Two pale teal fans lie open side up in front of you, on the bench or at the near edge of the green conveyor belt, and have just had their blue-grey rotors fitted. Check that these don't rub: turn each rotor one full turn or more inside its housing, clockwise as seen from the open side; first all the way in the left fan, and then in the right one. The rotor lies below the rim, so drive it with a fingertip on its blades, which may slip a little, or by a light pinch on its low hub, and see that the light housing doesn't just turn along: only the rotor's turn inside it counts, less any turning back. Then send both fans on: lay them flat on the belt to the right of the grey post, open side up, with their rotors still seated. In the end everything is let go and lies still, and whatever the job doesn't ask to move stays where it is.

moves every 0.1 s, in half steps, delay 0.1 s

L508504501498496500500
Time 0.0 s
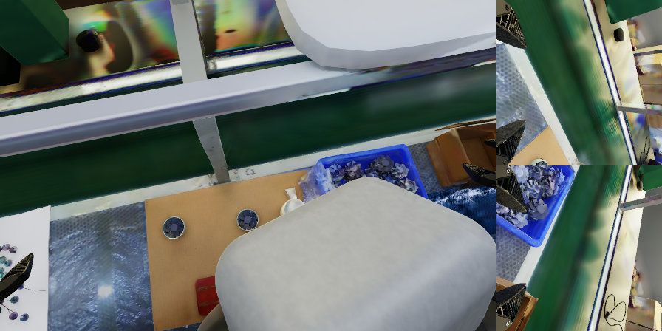C571 R642660318446557562576501565093e618642219 L372658259522558579596502472093e437642175

L516508501498492502500
L535514496498480502493e554502459
L549520491496468499493e583506450
L564520473496454497486
L567512468502444498489
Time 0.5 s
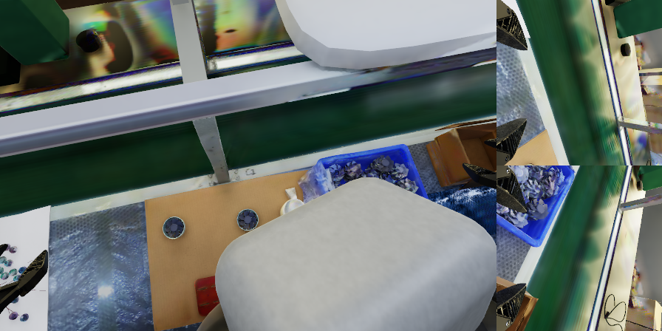C571 R642660318446557562576501565093e618642219 L380661257502560580600502497085e449641168

L556506474504456499489
L542502483502470500493e559432403
L536510480496474499492
L543518476492476499494
L556522482491472496490
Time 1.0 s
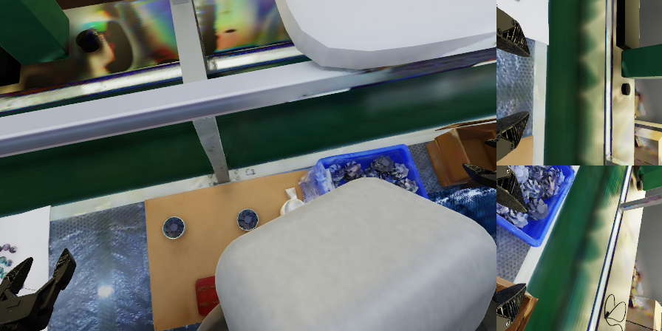C571 R642660318446557562576501565093e618642219 L390662253475557578595501530071e469631153

L570528487489468496492
L587536500485474493487e508424457
L600544511484476489491e503476486
L610550531482482486486
L619556547481486482490
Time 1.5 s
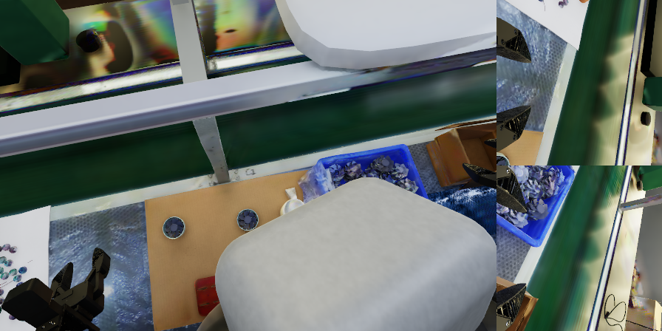C571 R642660318446557562576501565093e618642219 L409672252459569559584503555056e471620145

L616554565481494482487
L611554572483498481491e484626617
L600558574483502481489e478602618
L597568569479506480492
L580564562483506483492
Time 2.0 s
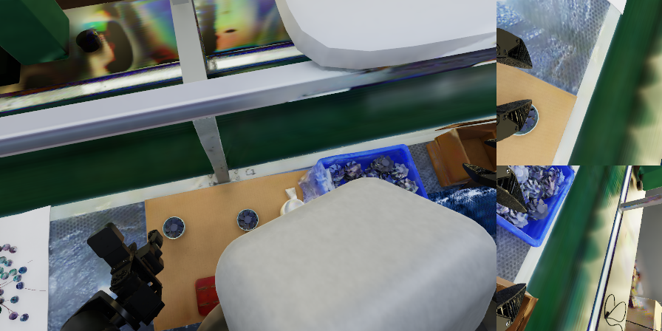C571 R642660318446557562576501565093e618642219 L435688265469586541582502557039e469643166

L566558551486504485495e476532563
L540542528490502490500e463512524
L522532514493502495500
L507516505
L506504503e489498496
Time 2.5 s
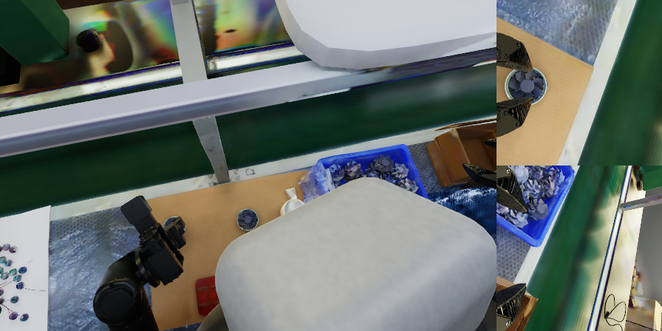C571 R642660318446557562576501565093e618642219 L444698272476591535583500556035e465650178

Le487496493
hold
hold
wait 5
L500516498
L503532496
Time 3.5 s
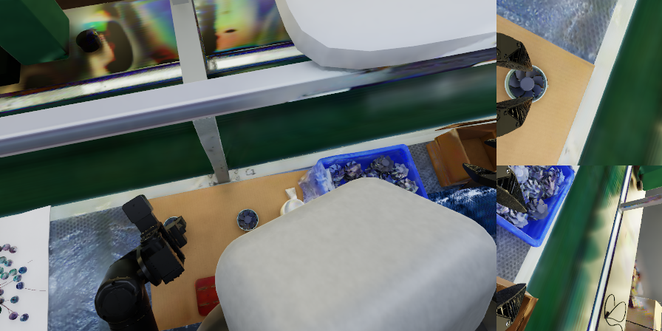C571 R642660318446557562576501565093e618642219 L444699273476591535583500556035e463649177

L505536495e464484473
L502534498e450482474
L501526496500504502494
L503516496500502500494
L502510498500500500488e467490492
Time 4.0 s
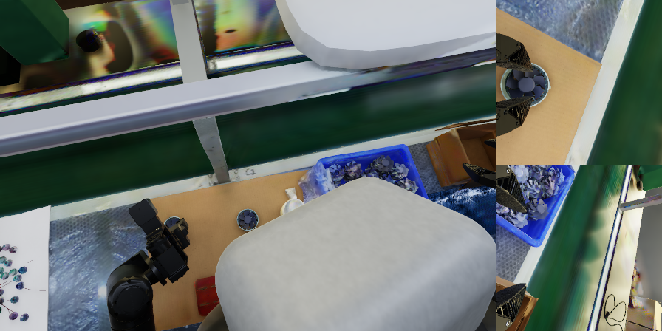C571 R642660318446557562576501565093e618642219 L445706272476591535583500556031e457646172

L500506502500500500490e458490494
L500506498498512500493
L501504496498518500500
L501504496496534499500
L503504496496550499500
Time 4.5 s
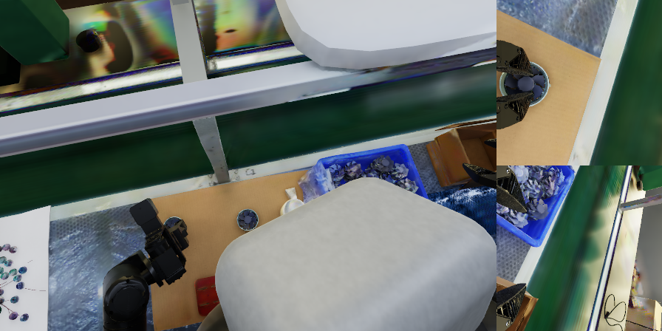C571 R642660318446557562576501565093e618642219 L445706273482591538589499545023e445643172

L496504497496558501500
L494504497494560501500
L494504497494558501500e382440533
L493504497495556503500e385428535
L493504495495556505500
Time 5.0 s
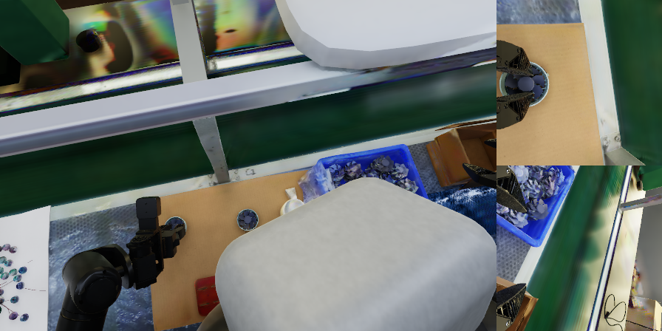C571 R642660318446557562576501565093e618642219 L446706273504592539600499494023e420631179

L493504493495554503500
L493504495495556505500
L493504493495558505500
L491504492495562505500
L492506490495568507500
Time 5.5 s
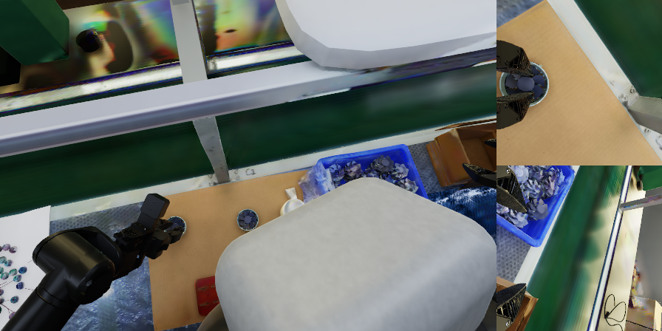C571 R642660318446557562576501565093e618642219 L447706273521593531583499445023e401613190

L492506490495570507500
L494506491495570507500
L494506491495572507500
L496506491495572507500
L495506493497574507500
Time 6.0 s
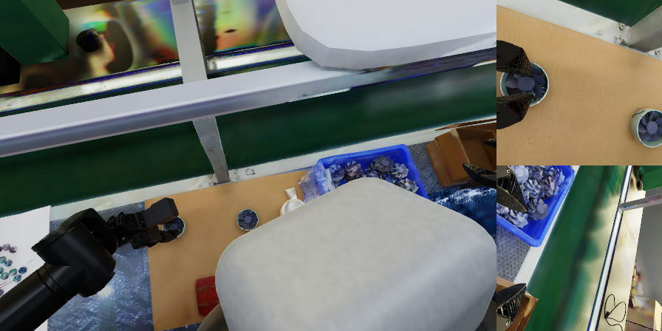C571 R642660318446557562576501565093e618642219 L446706272530595510531501405023e395604200

L495506495497576506500
L495506495497576506500
L494504497499576506500
L496504499501576506500
L496506499501578504500
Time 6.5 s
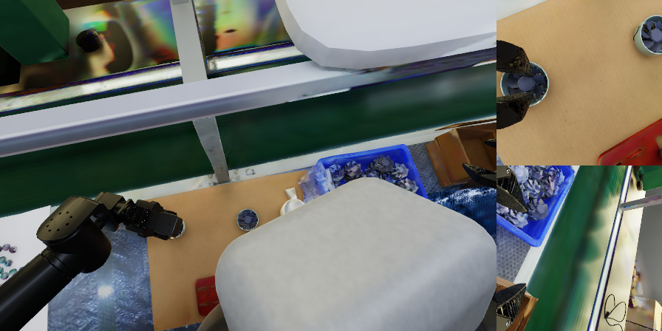C571 R642660318446557562576501565093e618642219 L446706271524596490459500409023e397609206

L496506501503578505500e522546535
L496504501503576505500e523546539
L497504504503574505500
L497504504504572503500
L499504504504550503500
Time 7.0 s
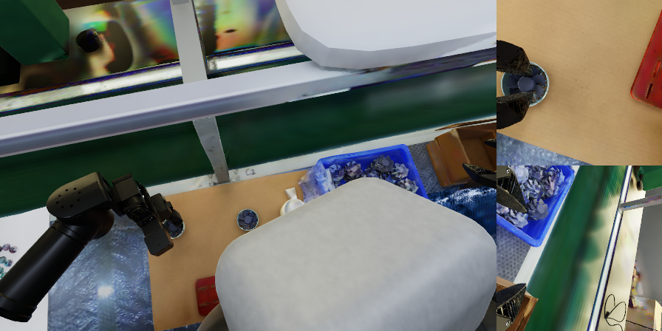C571 R642660318446557562576501565093e618642219 L445706270510597480409500458023e401618215

L499504504502532502500
L500500502502516502511
L500496502500504500511
L498488502500500500508
L498480502
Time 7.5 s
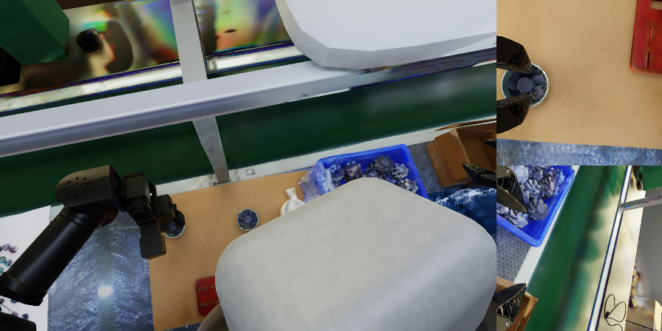C571 R642660318446557562576501565093e618642219 L445706270507598479404501471032e402619219

L497486504
L497494506
L497498504
L497498504
L497498504
L497498504
hold
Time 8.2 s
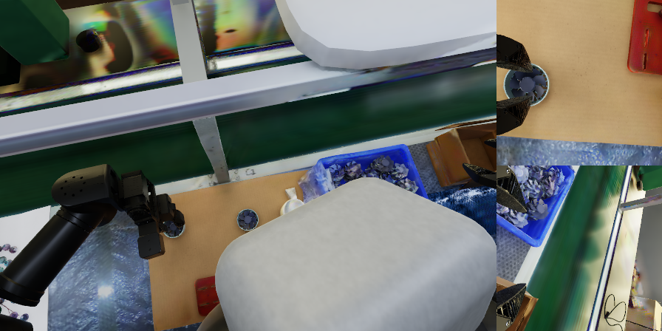C571 R642660318446557562576501565093e618642219 L445704271507598480404500471032e401618218

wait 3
L500500500498478500500
L500500500498456500500
L501500496496430497500
L503500494495410495500
L500502492495406495500
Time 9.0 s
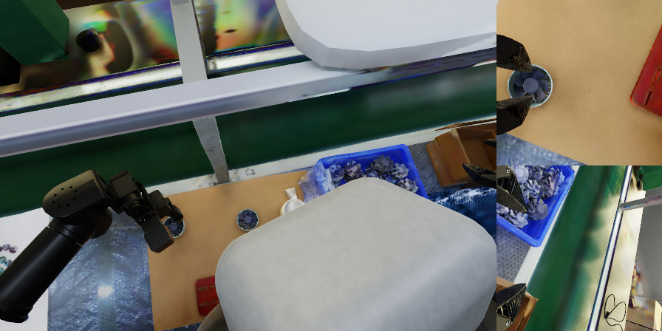C571 R642660318446557562576501565093e618642219 L445704272518597484430501428032e399614211

L500502490495406495500
L500502488495406493500
L502500490497406493500e494474454
L500500490497404495500e500486457
L505500493500400492500
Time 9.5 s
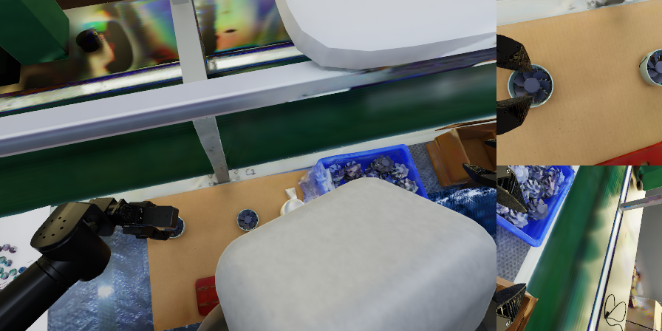C571 R642660318446557562576501565093e618642219 L445704272530595504514500401032e397608198

L503500494501406494500
L503498496503412494500
L506496499505416495500
L506498501505420495500
L509496504505432493500
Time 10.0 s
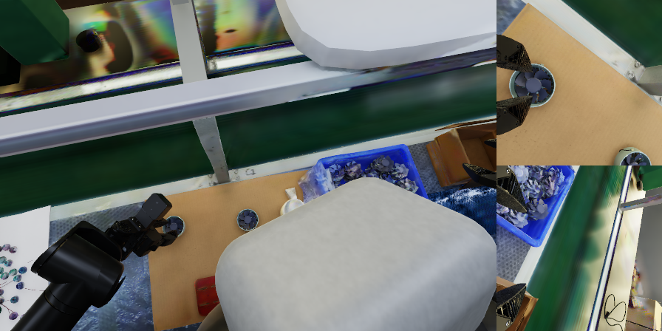C571 R642660318446557562576501565093e618642219 L444704272518594528581501442032e408621186

L511496504505440493500
L507498503505442495500
L509498504505444495500
L489498504504434501500e567538488
L489498502504424501500e608554486
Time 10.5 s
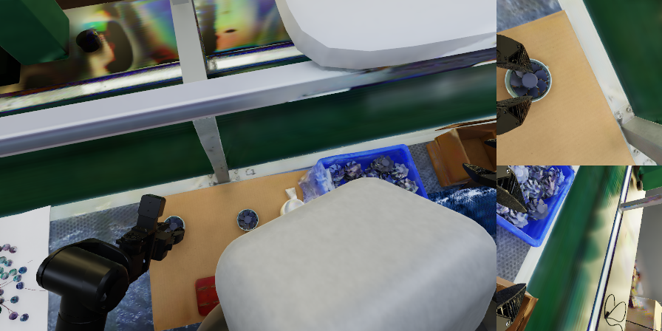C571 R642660318446557562576501565093e618642219 L446704272506593537598501482032e433640179

L494496501506406499500e674568486
L497498495507390497500e705560482
L506504489505400495500e678534483
L515508486501424494500e627510487
L515504495501464496500
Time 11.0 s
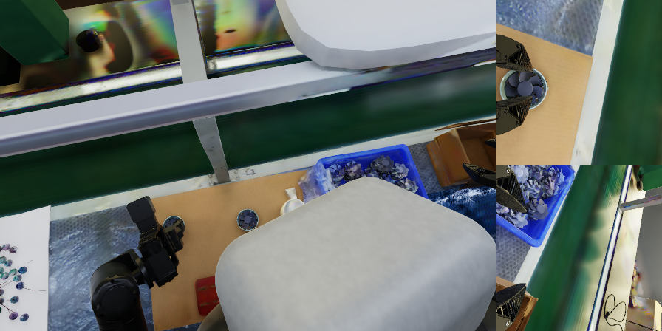C571 R642660318446557562576501565093e618642219 L443703272476590536585501553032e460649176

L514502499501492496500
L505502497
hold
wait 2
R487504495498492498500 L502506502
R473506491496484497500 L501510504
